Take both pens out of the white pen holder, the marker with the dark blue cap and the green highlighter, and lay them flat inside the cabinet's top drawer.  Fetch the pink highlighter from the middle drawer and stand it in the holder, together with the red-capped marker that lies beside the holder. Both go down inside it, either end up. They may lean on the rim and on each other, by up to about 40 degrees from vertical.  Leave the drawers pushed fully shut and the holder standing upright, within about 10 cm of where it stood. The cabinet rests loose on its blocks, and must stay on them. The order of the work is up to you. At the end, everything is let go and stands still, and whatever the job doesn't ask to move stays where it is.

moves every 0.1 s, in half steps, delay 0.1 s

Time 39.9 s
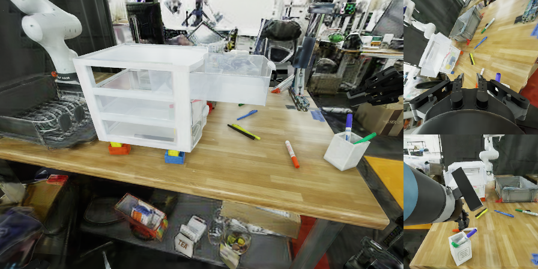C534 R611554377428558537569565532034

R622550477529498466500
R581534485519498477500
R550522492511498485500
R528512495506500490500
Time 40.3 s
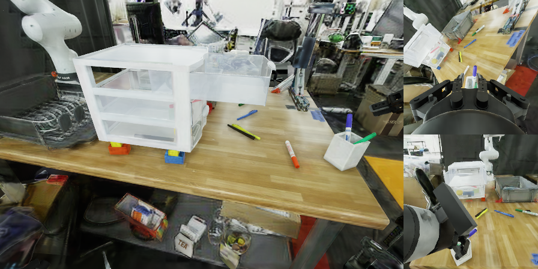C534 R626560374436563544577550540034

R514506499
R508504500
R504502501
hold
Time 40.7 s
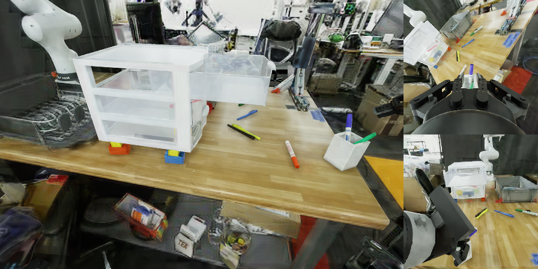C534 R628561373438564545578547541034

hold
hold
hold
hold
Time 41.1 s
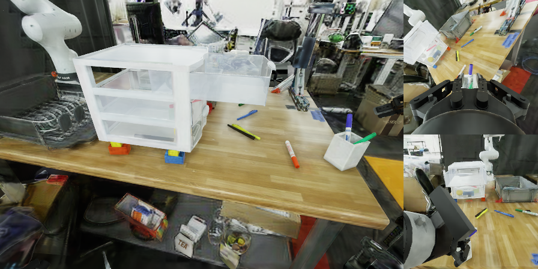C534 R629561373439565545579546541034

hold
R494508508493492506500
R491514514487486507500
R480530527480478511500
R468544539473470515500
R460550538478476511500
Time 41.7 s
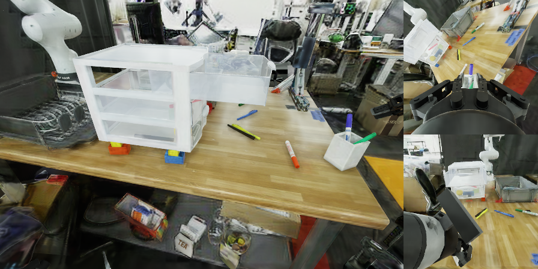C534 R627563375435565539575551542034

R453552536484482510500
R454548530491490504500
R457542525497494503500
R462536520
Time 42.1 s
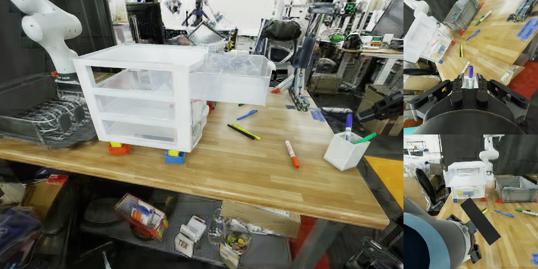C534 R622569379429564528569557544034

R465530517
R474522510
R483514508
R489508505500500500466
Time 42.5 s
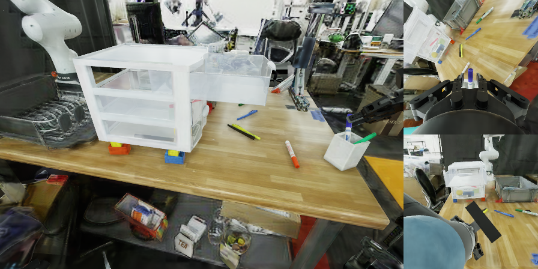C534 R618573381428564527569557545034

R495504503500500500466
R496502501500500500466
hold
R498500500500500500481
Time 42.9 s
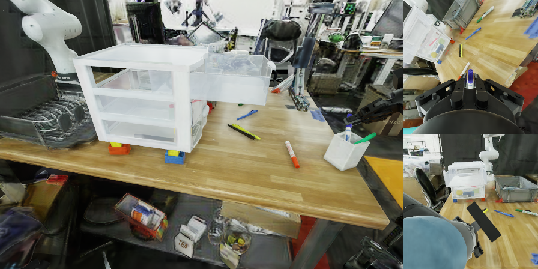C534 R617574381428564527569557545016

R500500500500500500486
R500500500500500500486
R501484506500500500486
R503470512
R508440523
R510414533
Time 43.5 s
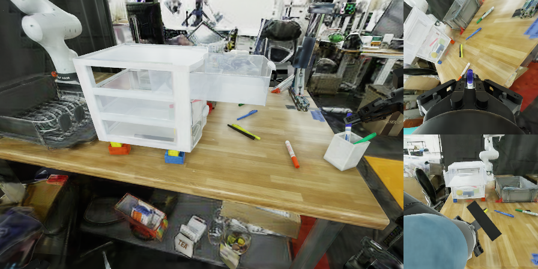C534 R617573382428564527569558545014

R498390544497500497490
R484372551494498493490
R439368554483496481490
R398372553475492473490
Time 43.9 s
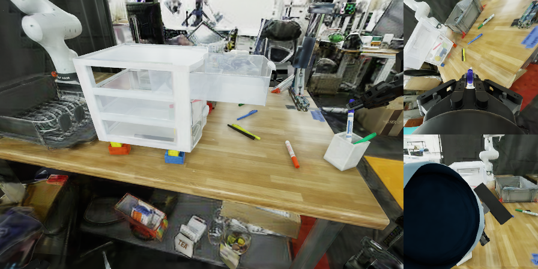C534 R617564386429565527569558544014

R362376552467490465490
R341380551462490460490
R329380549459490456490
R323380549458490455490
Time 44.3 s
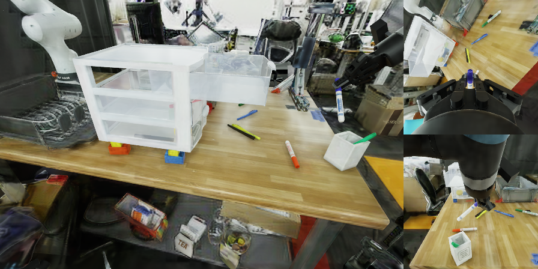C534 R602547393437576514574554539014

R320382547458488455490
R318384548458488455490
R315388543458488453490
R311394537458488453490
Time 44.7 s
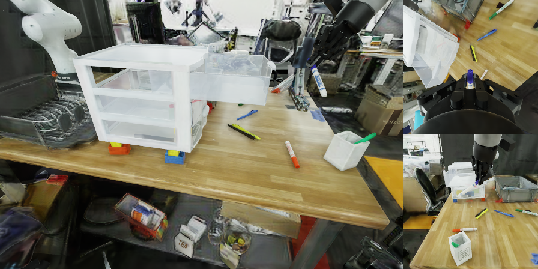C534 R581534399452588496582546534014

R305414518455488451490
R297434504455486451490
R295464477455486451490
R293488459456486453490
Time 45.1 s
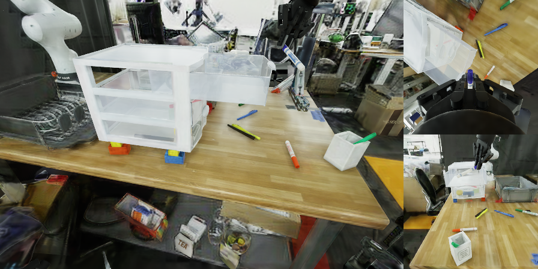C534 R558523402471593477588536531014

R315524450461488458490
R336550449466490463490
R383586460475492473490
R426612473483494481490
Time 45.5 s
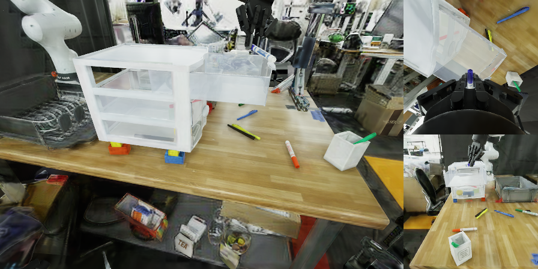C534 R537524398487591461592526530014

R459616485491496490490
R480610493497498495490
R493592498
R498576499
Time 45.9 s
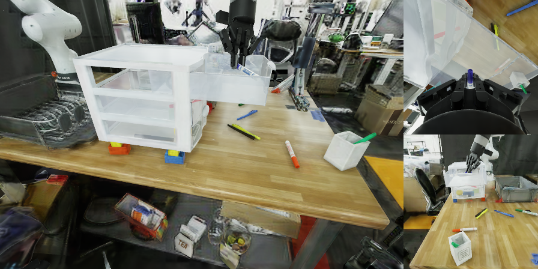C534 R528538395494589455593521531014

R500552500
R502534500
R502518500500500498520
R502510500500500498520
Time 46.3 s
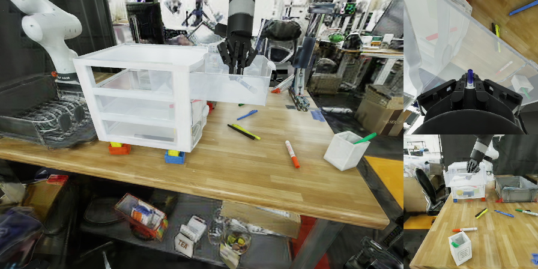C534 R527545395495589455593521531014

R502504501500500498520
R502502501500500500520
R502500501500500500511
hold
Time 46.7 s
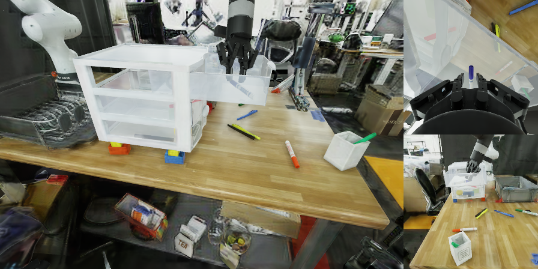C534 R528546395495589455593521531034

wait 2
R502478510
R502458518
R502414518
R501376514
R542368512
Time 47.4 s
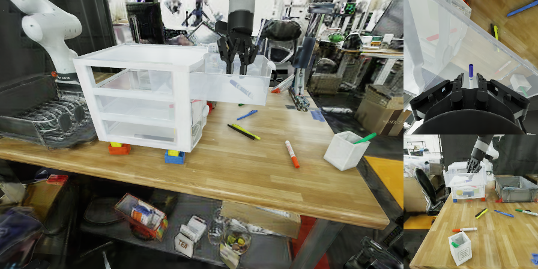C534 R528541396495589455593521531034

R585370510498498499500
R635400513
R672428514498496499500
R695460508497492497500
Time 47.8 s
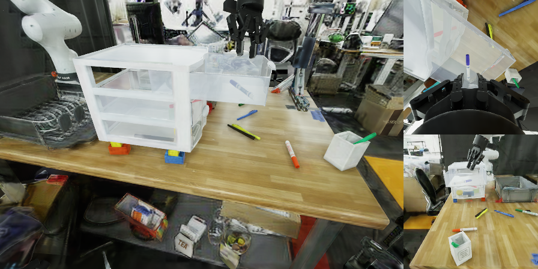C534 R536527398496589454593520531034

R710486501495490495500
R710520484490482492500
R707546471485476489500
R692578452480466484500
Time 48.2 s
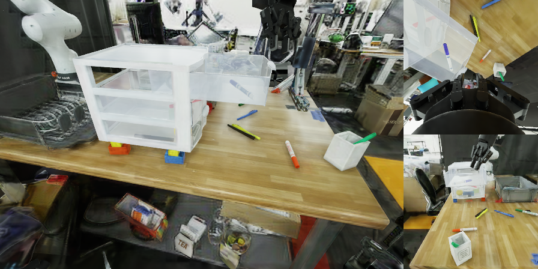C534 R561525398500588452592519535034

R679600438477460481500
R666618427474456479500
R658628421472452478500
R655632417472450478500
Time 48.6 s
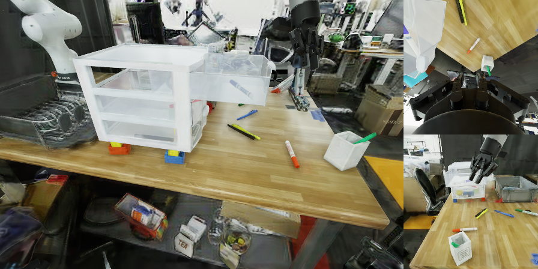C534 R583537392514582445587516547034

R653636418470450476500
R645630420472452478500
R638624424472454478500
R615604437477462483500
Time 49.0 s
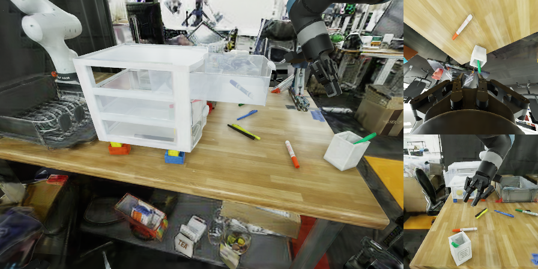C534 R601553382533573440577515562034

R593586449482468486500
R562558467487480491500
R538536478492488494500
R520518489495494497500
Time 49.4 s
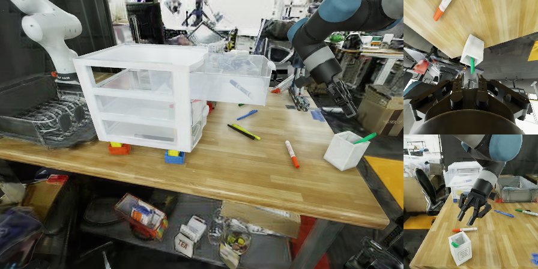C534 R613564376546565440569516571034

R509510494
R503504497
hold
hold
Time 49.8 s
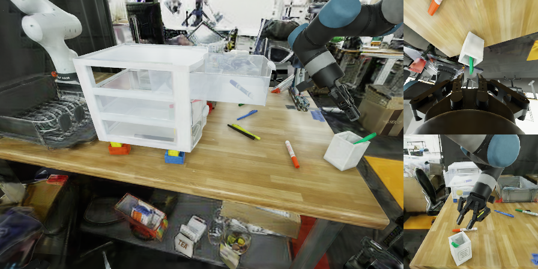C534 R615566375548564440568516572034

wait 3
R513512487
R528526473500498502500
R543538457
R553548446499496502500
R551546447
R544542452
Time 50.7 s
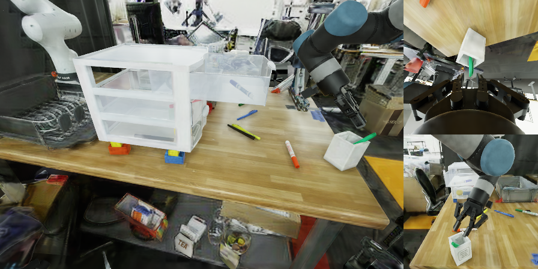C534 R619570370548564440567517572034

R535536459
R530532464
R521522474
R513512485
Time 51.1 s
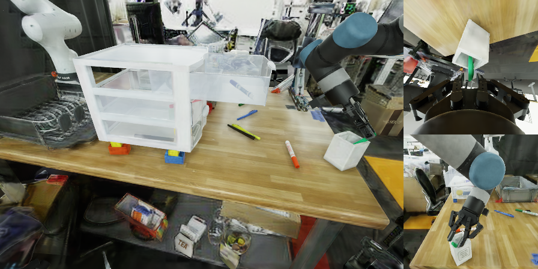C534 R624576365548564440566518573034

R508504492502500500466
R503500497502500500466
R502498500502500500466
hold
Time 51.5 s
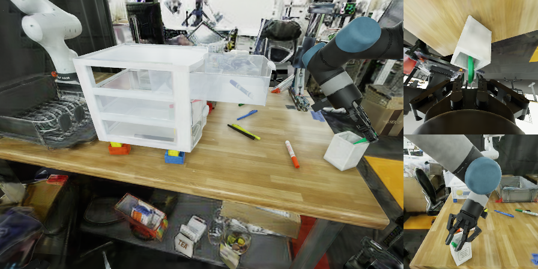C534 R625577363548564440566518573026

R500496500500500500481
R500498500500500500484
R500498500500500500484
R500498500500500500484
